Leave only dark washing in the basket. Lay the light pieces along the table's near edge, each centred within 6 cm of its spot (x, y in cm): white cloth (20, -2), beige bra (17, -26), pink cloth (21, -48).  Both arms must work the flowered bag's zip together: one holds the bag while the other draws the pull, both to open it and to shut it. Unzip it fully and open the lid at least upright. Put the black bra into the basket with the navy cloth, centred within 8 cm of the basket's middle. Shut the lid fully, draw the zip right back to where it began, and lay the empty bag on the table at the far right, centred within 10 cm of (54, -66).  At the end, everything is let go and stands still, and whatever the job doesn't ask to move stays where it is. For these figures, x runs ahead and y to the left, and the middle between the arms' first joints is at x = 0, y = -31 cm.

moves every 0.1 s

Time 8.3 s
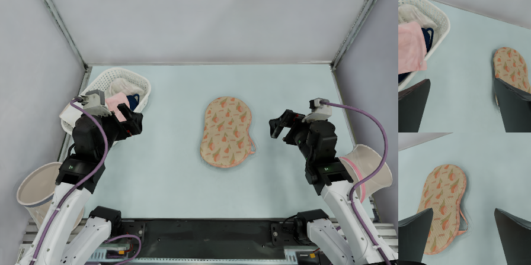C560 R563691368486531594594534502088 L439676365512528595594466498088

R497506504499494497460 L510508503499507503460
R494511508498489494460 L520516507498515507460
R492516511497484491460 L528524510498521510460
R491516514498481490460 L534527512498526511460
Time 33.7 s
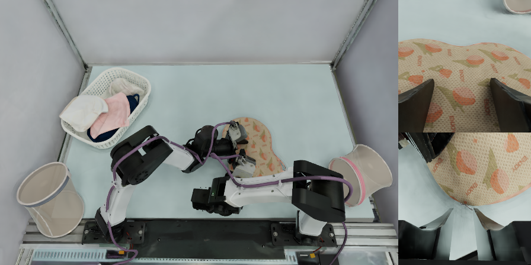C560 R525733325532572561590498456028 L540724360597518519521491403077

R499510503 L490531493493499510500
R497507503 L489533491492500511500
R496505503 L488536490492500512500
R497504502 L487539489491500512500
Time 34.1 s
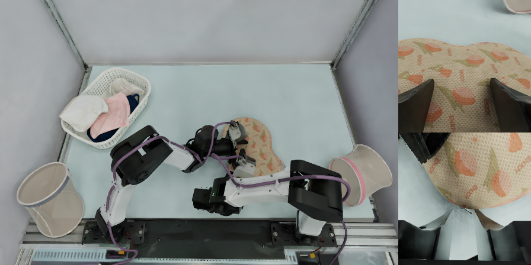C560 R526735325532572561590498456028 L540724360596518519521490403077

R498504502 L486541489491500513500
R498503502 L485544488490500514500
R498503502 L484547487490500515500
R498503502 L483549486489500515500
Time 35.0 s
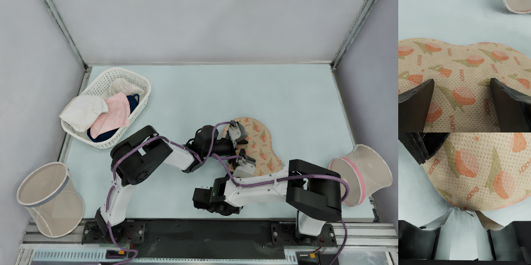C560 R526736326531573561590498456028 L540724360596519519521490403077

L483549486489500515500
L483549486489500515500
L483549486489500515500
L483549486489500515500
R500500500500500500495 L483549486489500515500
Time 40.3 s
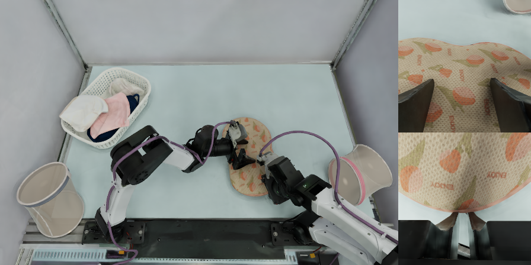C560 R556737324480590540588499547011 L540724360596519519521490403077

R501500499499481502500 L483549486490500515500
R501500500499481502500 L483549486489500515500
R501500500500481501500 L483549486489500515500
R501499501500480501500 L483549486490500515500
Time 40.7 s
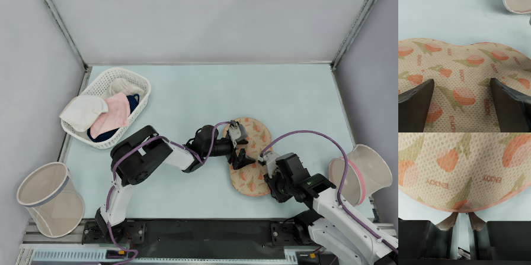C560 R558737325474589537582500557011 L540724360596519519521490403077

R502499502501480501500 L483549486490500515500
R502499503500480501500 L483549487490500515500
R502498504500480500500 L483549487490500515500
R502498504500479500500 L483549487490500515500
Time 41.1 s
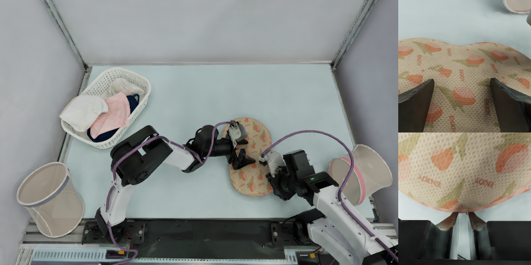C560 R560737328470589534575500566011 L540724360596519519521490403077

R503498505500479500500 L483549487490500515500
R502498505500479501500 L483549487490500515500
R502498506500479500500 L483549487490500515500
R503498506500478500500 L483548487490500515500
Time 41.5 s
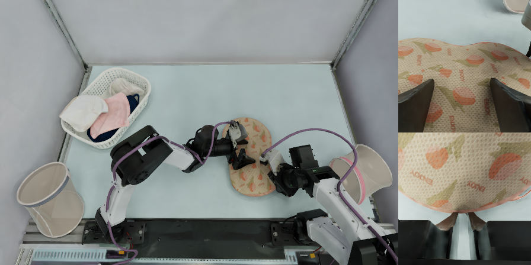C560 R562737330466589530565500576011 L540724360596519519521490403077

R503498507500478500500 L483548487490500515500
R503498507500478500500 L483549487490500515500
R502498507500478501500 L483549487490500515500
R501497507500478501500 L483549487490500515500
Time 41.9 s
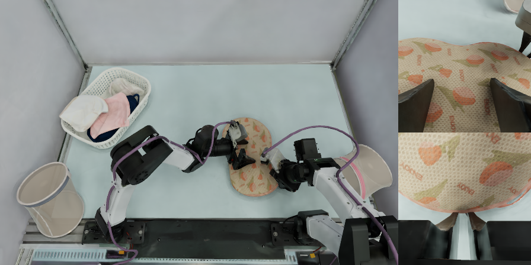C560 R564737334462589524552499586011 L540724360596519519521490403077

R501497508500479502500 L483549487490500515500
R502498509500480502500 L483549487490500515500
R502498510500481503500 L483548487490500515500
R501498510501483503500 L483548487490500515500
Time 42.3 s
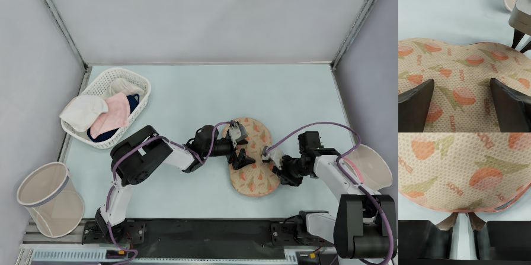C560 R566737337458589517539501592011 L540724360596519519521490403077

R500498508501485503500 L483548487490500515500
R499498507501487502500 L483549487490499515500
R499498507500488502500 L483548487490500515500
R499498508500489502500 L483548487490500515500
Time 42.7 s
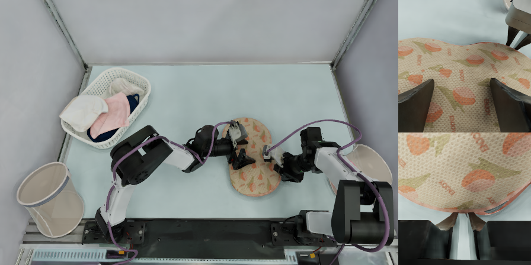C560 R567737340455589513529501596011 L540724360596519519521490403077

R499498509500490503500 L483549487490500515500
R498498507500491503500 L483548487490500515500
R498498505500494502500 L483548487490500515500
R497498503501495502500 L483548487490500515500
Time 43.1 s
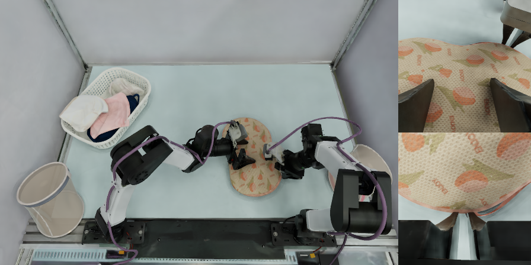C560 R567737342454588509524502597011 L540724360596519519521490403077

R497498501501497502500 L483549487490500515500
R497498502501497501500 L483548487490500515500
R497498501 L483548487490500515500
R497498501 L483548487490500515500
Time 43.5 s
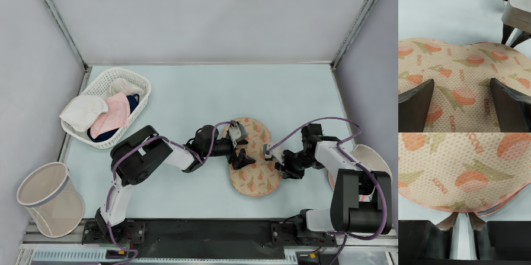C560 R567737342454588509522501597011 L540724360596519519521490403077

R497498502 L483548487490500515500
R497498502 L483549487490500515500
R497498502 L483548487490500515500
R497498501 L483548487490500515500
